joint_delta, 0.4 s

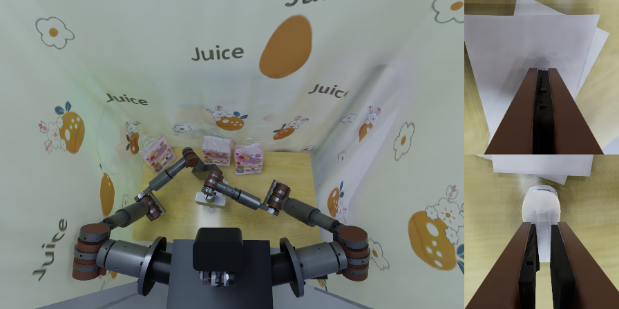R joints -51 114 41 -68 18 109 80, 248 71 61, 0 -1 -100, -17 -99 1, 7. L joints -116 -93 129 -86 -45 92 -48, 385 58 24, -28 -46 -84, -11 -86 50, 0. Camera 1 -24 1309, 40 0 -92, 1 -100 1

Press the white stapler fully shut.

R516494479515529484514498
